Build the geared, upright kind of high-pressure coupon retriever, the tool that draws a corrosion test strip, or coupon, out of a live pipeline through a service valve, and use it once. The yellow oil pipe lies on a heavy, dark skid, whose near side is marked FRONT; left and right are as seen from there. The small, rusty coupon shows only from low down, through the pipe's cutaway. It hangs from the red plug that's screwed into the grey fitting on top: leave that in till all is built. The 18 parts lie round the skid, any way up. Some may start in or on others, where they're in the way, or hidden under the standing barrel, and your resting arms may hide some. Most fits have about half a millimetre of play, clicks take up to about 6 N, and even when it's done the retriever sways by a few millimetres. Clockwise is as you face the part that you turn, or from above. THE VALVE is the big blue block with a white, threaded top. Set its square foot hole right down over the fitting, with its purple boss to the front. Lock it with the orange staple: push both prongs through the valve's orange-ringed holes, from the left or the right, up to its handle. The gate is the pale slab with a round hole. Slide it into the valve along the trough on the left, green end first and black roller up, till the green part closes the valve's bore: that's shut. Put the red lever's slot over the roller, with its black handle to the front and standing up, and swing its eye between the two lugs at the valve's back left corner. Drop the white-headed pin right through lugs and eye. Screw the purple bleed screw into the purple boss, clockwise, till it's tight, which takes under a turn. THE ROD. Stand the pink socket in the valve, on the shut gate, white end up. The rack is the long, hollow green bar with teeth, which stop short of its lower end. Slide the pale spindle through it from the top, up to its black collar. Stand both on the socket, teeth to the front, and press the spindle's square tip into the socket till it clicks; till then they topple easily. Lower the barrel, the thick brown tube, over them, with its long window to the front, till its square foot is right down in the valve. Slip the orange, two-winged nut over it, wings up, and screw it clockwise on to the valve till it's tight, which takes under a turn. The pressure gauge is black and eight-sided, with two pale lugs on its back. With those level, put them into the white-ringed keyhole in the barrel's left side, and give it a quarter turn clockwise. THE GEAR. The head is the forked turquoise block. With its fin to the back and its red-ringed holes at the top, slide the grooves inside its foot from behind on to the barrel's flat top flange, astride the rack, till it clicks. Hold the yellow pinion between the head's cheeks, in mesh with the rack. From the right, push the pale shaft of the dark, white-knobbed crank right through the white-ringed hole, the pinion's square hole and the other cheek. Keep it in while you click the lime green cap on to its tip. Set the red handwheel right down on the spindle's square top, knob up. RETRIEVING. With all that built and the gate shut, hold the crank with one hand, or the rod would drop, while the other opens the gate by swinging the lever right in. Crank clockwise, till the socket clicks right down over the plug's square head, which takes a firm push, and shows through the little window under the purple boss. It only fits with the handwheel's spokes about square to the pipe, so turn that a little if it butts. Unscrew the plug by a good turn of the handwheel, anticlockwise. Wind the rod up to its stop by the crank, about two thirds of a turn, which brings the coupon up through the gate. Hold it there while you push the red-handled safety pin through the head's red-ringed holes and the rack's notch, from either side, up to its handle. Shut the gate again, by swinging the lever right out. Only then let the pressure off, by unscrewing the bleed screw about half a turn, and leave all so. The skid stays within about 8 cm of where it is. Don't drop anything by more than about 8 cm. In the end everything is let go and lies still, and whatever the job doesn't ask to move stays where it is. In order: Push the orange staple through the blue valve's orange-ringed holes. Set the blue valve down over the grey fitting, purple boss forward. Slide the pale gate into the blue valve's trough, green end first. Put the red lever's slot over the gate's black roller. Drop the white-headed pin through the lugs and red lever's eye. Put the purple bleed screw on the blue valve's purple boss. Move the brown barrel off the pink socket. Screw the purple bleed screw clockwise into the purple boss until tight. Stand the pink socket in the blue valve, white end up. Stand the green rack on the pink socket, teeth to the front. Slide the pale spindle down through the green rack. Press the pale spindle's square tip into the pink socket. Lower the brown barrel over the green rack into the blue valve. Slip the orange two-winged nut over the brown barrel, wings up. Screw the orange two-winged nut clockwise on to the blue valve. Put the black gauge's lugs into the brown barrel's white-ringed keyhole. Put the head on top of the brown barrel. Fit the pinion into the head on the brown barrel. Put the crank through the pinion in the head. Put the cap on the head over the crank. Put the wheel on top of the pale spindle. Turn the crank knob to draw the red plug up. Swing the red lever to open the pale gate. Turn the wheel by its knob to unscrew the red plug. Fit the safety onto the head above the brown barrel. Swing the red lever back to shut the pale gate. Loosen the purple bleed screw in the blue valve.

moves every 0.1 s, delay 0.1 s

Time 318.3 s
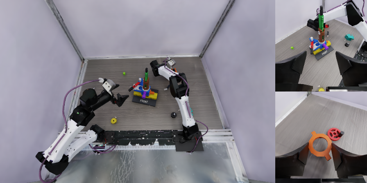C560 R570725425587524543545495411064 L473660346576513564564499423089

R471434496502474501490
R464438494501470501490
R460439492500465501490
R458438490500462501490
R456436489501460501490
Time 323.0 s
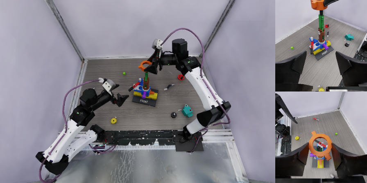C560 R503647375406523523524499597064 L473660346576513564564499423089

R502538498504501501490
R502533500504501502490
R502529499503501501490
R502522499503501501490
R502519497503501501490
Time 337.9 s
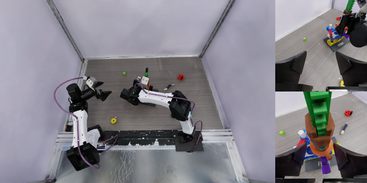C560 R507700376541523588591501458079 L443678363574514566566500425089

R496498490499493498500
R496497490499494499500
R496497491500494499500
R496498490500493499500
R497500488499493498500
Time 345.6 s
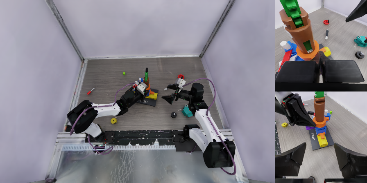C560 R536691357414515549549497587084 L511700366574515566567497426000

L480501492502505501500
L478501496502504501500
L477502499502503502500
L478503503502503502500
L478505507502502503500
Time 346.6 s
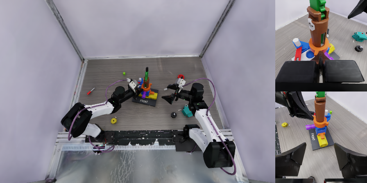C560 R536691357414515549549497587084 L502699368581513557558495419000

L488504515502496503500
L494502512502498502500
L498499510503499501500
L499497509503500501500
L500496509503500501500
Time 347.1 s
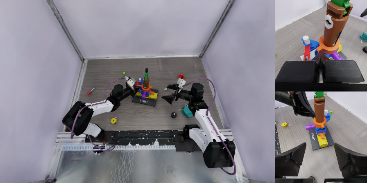C560 R536691357414515549549497587084 L497701375576515563564496423000

L501494510504500501500
L501495510504500501500
L501497507503501501500
L500496506503500501500
L499494506504499501500
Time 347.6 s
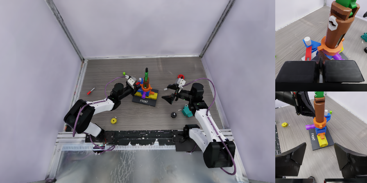C560 R536691357414515549549497587084 L498702377577516562563496422000

L499494506504499501500
L499494506504498501500
L499494506504498501500
L499494506504498500500
L499494505503499500500
L499494505503499500500
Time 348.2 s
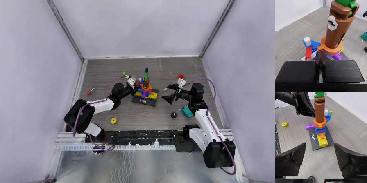C560 R536691357414515549549497587084 L498702377577516561562497422000

L499494505503499500500
L499494505503498499500
L499494505502498499500
L499494505502498499500
L499494505502498499500
L499494505502498499500
L499494505502498499500
R506514495489507495500 L484495490501499500500
R513527490478515490500 L469495475500500500500
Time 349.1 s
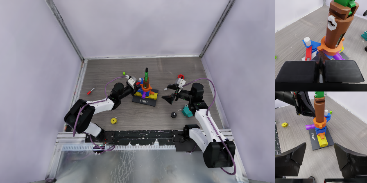C560 R536691357414515550550497587084 L498702377578516561562498422000

R519534485471521485496 L470496475
R522538481468524483500 L478503476
R524541479465526482492 L495515481495504502500
R526543478464527482495 L500529483491505504500
R526543477463527482492 L500529483491504504500
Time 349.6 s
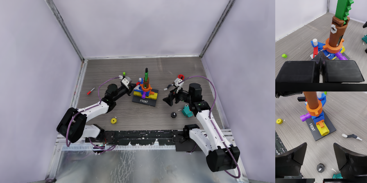C560 R539697353428538557565510575080 L490693375575509565565502424000

R527541477464527482495 L499526484492504504500
R526540476464527482492 L499523486493503503500
R526540475465527481495 L500513490496503501500
R526537475466526481492 L501503494
R526534475467526481495 L502498497
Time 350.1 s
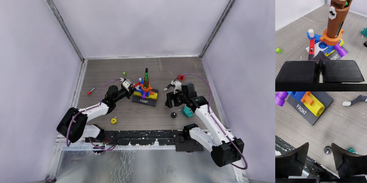C560 R546709345454572551585520548069 L489701372576517562563499423000

R526531475468525481492 L502495499
R525529475469525481495 L501495500
R523527475471523482500 L500495501
R522525476473521483500 L500495501
R520522478476518485500 L500496501
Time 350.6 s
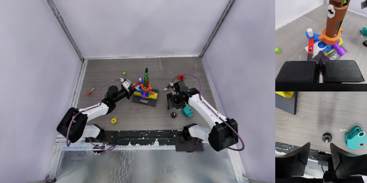C560 R553721337484596523598514513060 L489701371577517561562498422000

R518520480478516486500 L500496501
R515513484484511489500 L500497501
R512506488490507492500 L500498501
R510501490495504495500
R508499492497502496500
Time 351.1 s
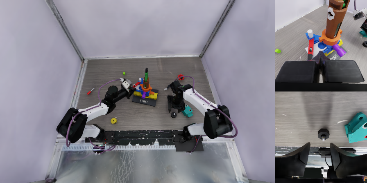C560 R556727333496600505600504498060 L489700371577516561562498422000

R508500492497502496500
R508500492497501496500
R507500493497501496500
R505500495498501497500
R503500497
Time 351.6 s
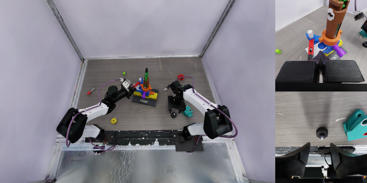C560 R557726332499600503600501496060 L489700371577516562562498422000

R502500498
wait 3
R499504501
R499507502501499501500
R500510501
R500513500
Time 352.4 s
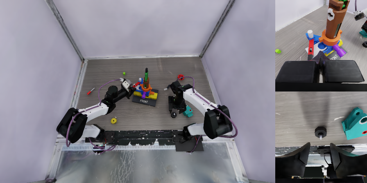C560 R558726332500600503600500496060 L489700371577516562562498422000

R501516499
R501518498
R501518498
R501518499
R501519499
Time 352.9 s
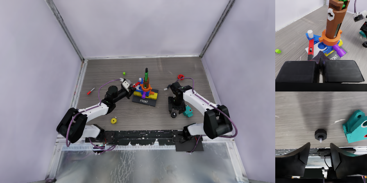C560 R558729332500600504600500495060 L489700371577516562562498422000

R501519499
R500516498
R500515498
R500515498
R501515497
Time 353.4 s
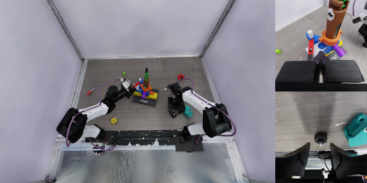C560 R558733332500600504600501495060 L489700371577516562562498422000

R501516495
R501516495
R501515495
R501512495
R501510496
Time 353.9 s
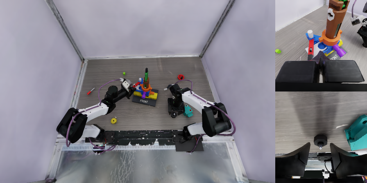C560 R558735332500600504600501495060 L489700371577516562562498422000

R501509496
R501509496
R501509495
R501507496
R501504498
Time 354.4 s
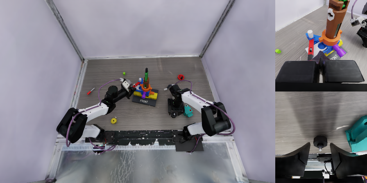C560 R558736332500600504600500495060 L489700371577516562562498422000

hold
hold
hold
hold
hold
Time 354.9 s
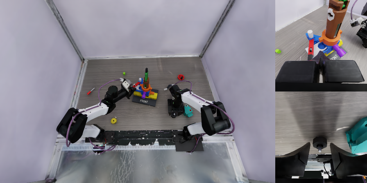C560 R558738331500600503600500497060 L489700371577516562562498422000

hold
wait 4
R499500499499501500460
R499500499499501500460
R500500499499501500460
R500500499500501500461
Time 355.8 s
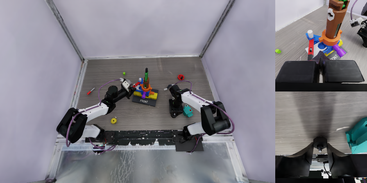C560 R558738331500600503600500497039 L489700371577516562562498422000

R500500499500501499461
R500500499500500499461
R500483498 L500492490506507505515
R501465498 L501483480512514509515
R483450502504496512490 L501469468520522513528
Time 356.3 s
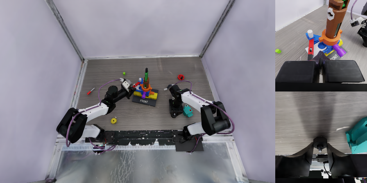C560 R558738331500600503600500497039 L489700371577516561562499422000

R464438509511492524490 L502457460526529514516
R451437511516488533490 L502452458529531515525
R446438509517484535490 L502451459529532515515
R444438510518482536490 L500454460529531516525
R441436512520481537490 L499457459528531516516
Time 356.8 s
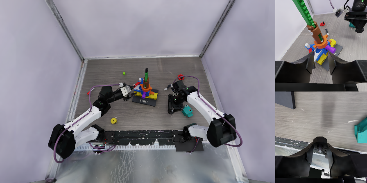C560 R548719333474596513597525504039 L490682358591512541535534412044

R441434514522481538490 L498461460526529516511
R440430517525481539490 L498464461524528514500
R439426519527481540490 L499467466521524512500
R438422520528481541490 L498468470518521510500
R438419520529481542490 L498480478512515507500
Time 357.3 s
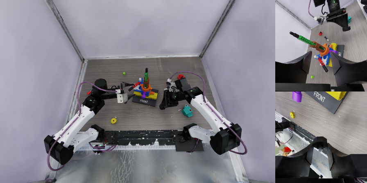C560 R532704335441578521581555523039 L490665348597515519506562422058

R438415519529482542490 L498491484506510505500
R442415516528483541490 L498502489501506503500
R447417511527484540490 L498503492499504502500
R454425507524485536490 L499499493500504501500
R459434504522485533490 L500499494500503500500
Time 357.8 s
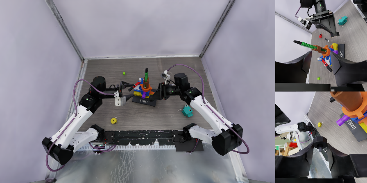C560 R513683342412541524548573549039 L490660344597519511494570429058

R464444502519487528490 L499497495
R469450501518488525490 L499495497
R474457499515490521490 L500497499
R478461498514491519490 L500497500
R484469496512493514490 L500498500
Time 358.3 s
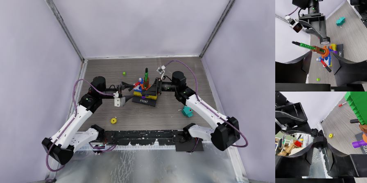C560 R500669345402510517519574565039 L490661342598520508492570429058

R490476495510495510490
R495480494509496507490
R497483494508497506490
R497485495507497505490
R497486495506497505490
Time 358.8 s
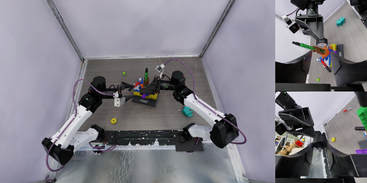C560 R498665345401503514512572568039 L490661342598520508492570429058

R497488496506498504490
R498491497505498503490
R499494498503499502490
R500497500
hold
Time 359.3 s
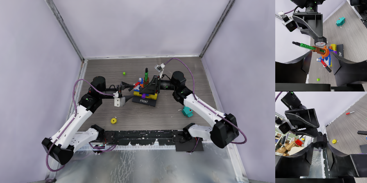C560 R497662344401498511507569572039 L490661342598520508492570429058

hold
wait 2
L503499502
L506499503501499500500
L508499504
L510499504501498499500
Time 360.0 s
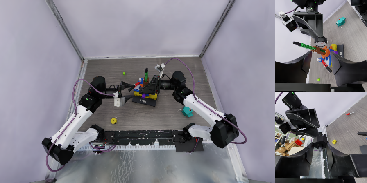C560 R497662343401498511506569573039 L490660342598519509493571430058

L511499503
L513501504
L513505504
L513507505499498501500
L513508505
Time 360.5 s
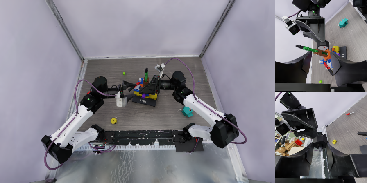C560 R497662343401498511506569573039 L493658342598517509494573432058

L513507505
L513507504
L513507504
L511507504
L511506503
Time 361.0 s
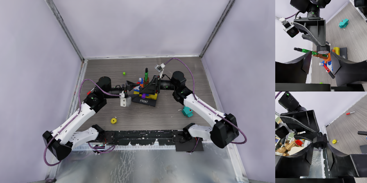C560 R497662343401498511507569572039 L497659343598517509494573432058

L511507502
L511507502
L508506501
L505506502
L503506502
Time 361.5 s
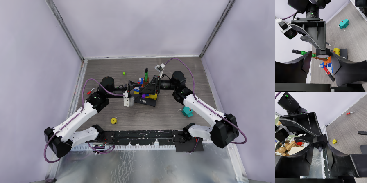C560 R497662343401498511507569572039 L500660344598518510493572431058

L503507501
L503507501
L503507501
L502507501
L501506500
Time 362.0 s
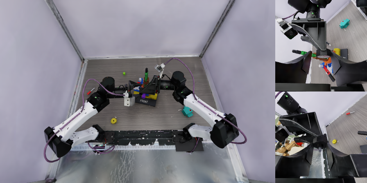C560 R497662343401498511507569572039 L501660344598518510494572431058

L500506500
L500505500
L500505500
L500503499
L500502499
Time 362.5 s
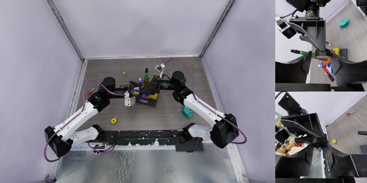C560 R497662343401498511507569572039 L501662344598518511494572430058

hold
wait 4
L501501499
L501501499
L501502498
L501500499500500500460
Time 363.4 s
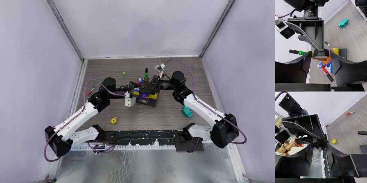C560 R497662343401498511507569572039 L501663344598519510494571430058

L500500500500500499460
L500498500500500499460
L500499500500500499461
L500498500500500500461
L500498500500500500461
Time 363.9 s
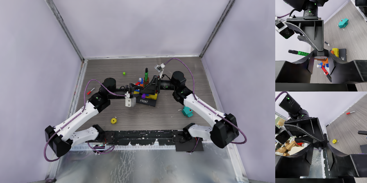C560 R497662343401498511507569572039 L502663344598519510494571430040

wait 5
R500499500501501500514
R500499500501501500513
R500499500500501500513
hold
hold
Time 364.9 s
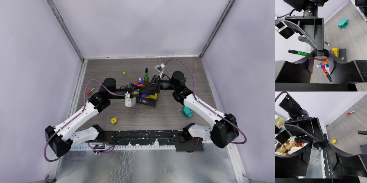C560 R497662343401498511507569572051 L502663344598519510494571430040

hold
L500498500
R512500496500499500500 L500497500
R523501493500497500500 L500497500
R533501493500498499500 L500498500
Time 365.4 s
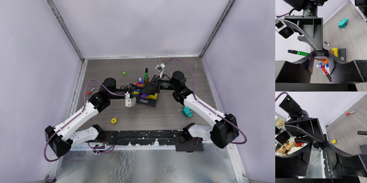C560 R497661344401498512507569572051 L502663343598519510493571430040

R538506494498499499500
R528519490500508494500 L496502507491504501490
R519531487502517489500 L492503514482508503490
R511535486505524486508 L485512530472509505490
R508535490508528485508 L478524540464510507490
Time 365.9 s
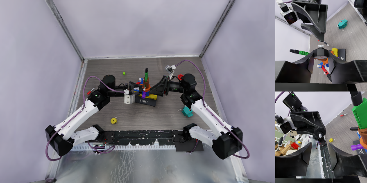C560 R508661343402498520514566574051 L501661345598520508492569428040

R506537499508530485510 L478539537461511508490
R506542507506531484505 L479542529461512507490
R506541511505531484507 L483536518466513505490
R507538513506531485500 L487525513470512502490
R509534513507530486507 L491520510473510500490
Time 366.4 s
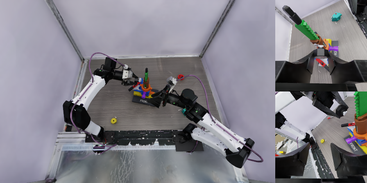C560 R508667334412505547542552574064 L494675370594533493483529406040

R510532513507530486500 L494519508474509499490
R510529514508530486507 L500516506477507499490
R510527514509530487500 L505512506480506498490
R510526513510531487507 L505505498485504497490
R509526513510532488505 L505498493489503495490
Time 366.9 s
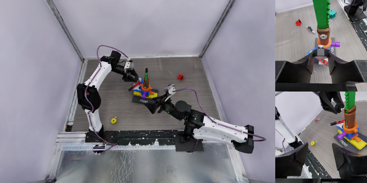C560 R508673333426508566563541566073 L494683379592535480477507403040

R508525512511534488507 L505493488492503494490
R508523511513536488500 L508490488494502494490
R507524510514537487507 L509491489495502494490
R505524509515538487505 L510492488495502494490
R505523511514535487507 L508492487496502494490
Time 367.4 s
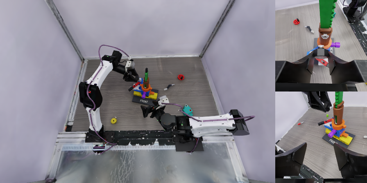C560 R505684334455508589588520543083 L495685380591534478476501403040

R506519511513532488500 L505493487495502495490
R509509511510525493500 L502493487495502495490
R509503509508519496500 L502491487496502495490
R508502506505513497500 L502491487496502495490
R508505505504509496500 L502491488496502495490
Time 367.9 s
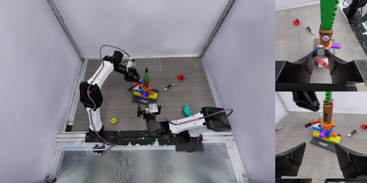C560 R504692337483500598598502517087 L496685380591534478476501403040

R508507504502506495500 L501491488497502495490
R508506503501503495500 L501492491498502496490
R507505503501502495500 L500494493498501497490
R506506502501501495500 L500497497
R505507502500500495500
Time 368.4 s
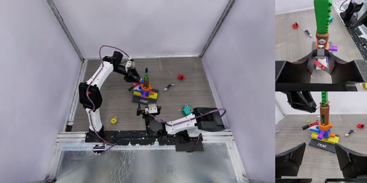C560 R505691338490497599599503510087 L497683377593529476475499403040

R504509502500500494500 L499502500
R503509501500500493500 L499503500
R502506501500500495500 L499503500
R501504501 L499503501
R500502501 L500502501
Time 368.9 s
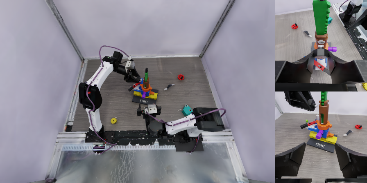C560 R506693338490497599599498510087 L497683376593528475474498403040

L500502501
L500502501
L500502501
L500501501
L500501502
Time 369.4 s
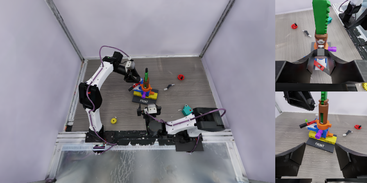C560 R506693339490498600599497510087 L497683376593528475474498403040

hold
L502501501501501500490
L503501500
L505501500501502500490
L506501500
L505501500
L503501502
L502501503
